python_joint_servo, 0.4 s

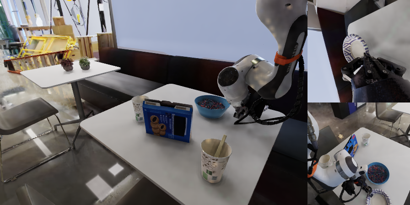R joints 2 40 -30 -127 -76 150 62, 401 -355 45, -15 -73 -67, 12 66 -74, 9. Camera 325 495 456, 53 -73 -43, -81 -58 -2
arm.servo_j([0.029, 0.695, -0.516, -2.220, -1.328, 2.624, 1.078])
arm.gripper.move(0.009)

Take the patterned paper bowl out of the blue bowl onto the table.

arm.servo_j([-0.027, 0.670, -0.555, -2.263, -1.365, 2.778, 1.050])
